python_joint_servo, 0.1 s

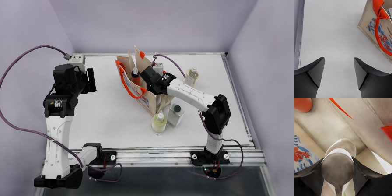R joints 48 108 97 -50 29 40, 340 -12 165, 63 0 -78, 2 -100 2, 47. L joints -2 56 81 -56 -2 -1, 269 308 345, 86 2 -51, 2 -100 0, 57. Camera -168 39 961, 50 0 -87, -1 -100 0
right.servo_j([0.844, 1.881, 1.687, -0.866, 0.499, 0.693])
right.gripper.move(0.047)
left.servo_j([-0.032, 0.982, 1.422, -0.970, -0.041, -0.019])
left.gripper.move(0.057)

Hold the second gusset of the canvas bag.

right.servo_j([0.844, 1.887, 1.692, -0.864, 0.500, 0.693])
right.gripper.move(0.066)
left.servo_j([-0.161, 0.952, 1.391, -0.994, -0.027, 0.168])
left.gripper.move(0.058)
